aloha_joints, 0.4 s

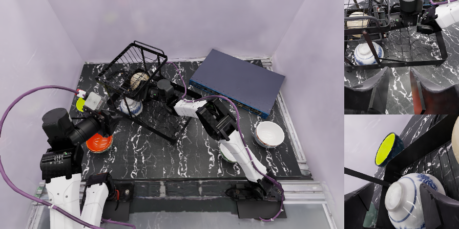R joints 43 150 107 39 -23 50, 436 235 101, 40 92 -6, 56 -29 -77, 67. L joints 10 33 49 -38 43 15, 209 232 285, 79 -54 -27, -56 -83 0, 30. Camera -126 25 850, 51 2 -86, 0 -100 -2
[0.181, 0.571, 0.860, -0.667, 0.753, 0.257, 0.34, 0.757, 2.613, 1.866, 0.689, -0.397, 0.877, 0.73]

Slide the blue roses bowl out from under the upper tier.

[0.181, 0.571, 0.860, -0.667, 0.753, 0.257, 0.33, 0.747, 2.620, 1.859, 0.669, -0.398, 0.883, 0.74]
